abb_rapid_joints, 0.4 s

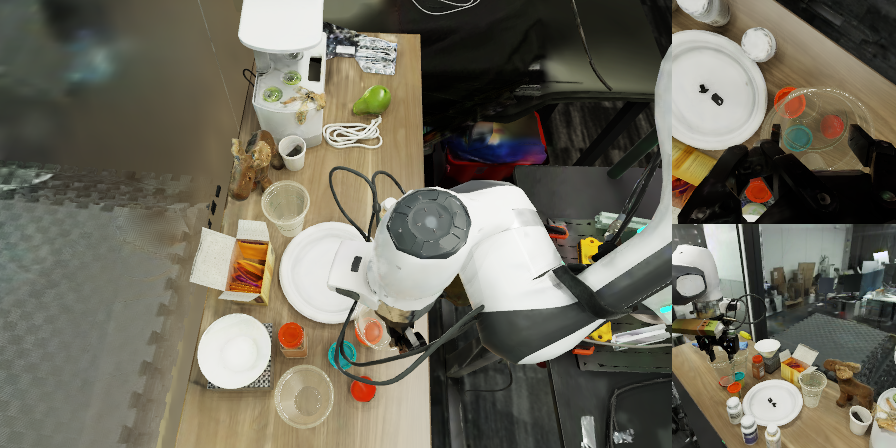R joints 11 14 4 -133 -3 148 -14, 508 147 181, 1 0 -100, -52 85 -1, 61. Camera 571 318 854, 3 -45 -89, -100 -7 0
MoveAbsJ [11.3,14.5,4.5,-132.8,-3.4,148.0,-13.9], vmax, fine, tool0;
g_MoveTo 60.8;

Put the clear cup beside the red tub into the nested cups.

MoveAbsJ [7.0,12.7,3.0,-127.2,-1.3,140.2,-21.2], vmax, fine, tool0;
g_MoveTo 60.9;
